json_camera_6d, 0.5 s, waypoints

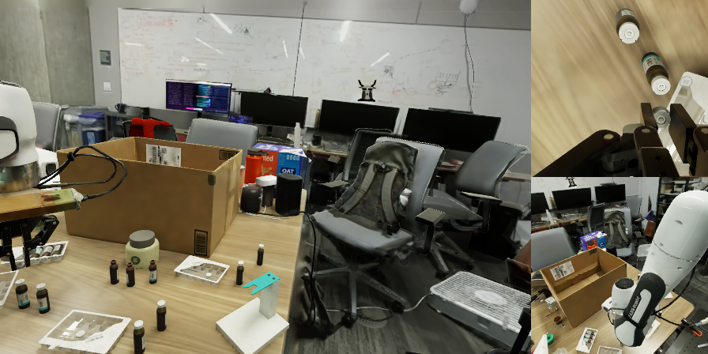R -491 169 526, -18 93 33, -66 13 -74, 13. Camera 449, 9 -96 -27
{"arm": {"position": [-0.491, 0.169, 0.526], "rotation": [0.729, 0.352, -0.588, -0.660, 0.133, -0.739], "gripper": 0.013}}

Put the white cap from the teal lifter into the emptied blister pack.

{"arm": {"position": [-0.565, 0.194, 0.548], "rotation": [0.705, 0.376, -0.601, -0.684, 0.139, -0.716], "gripper": 0.000}}
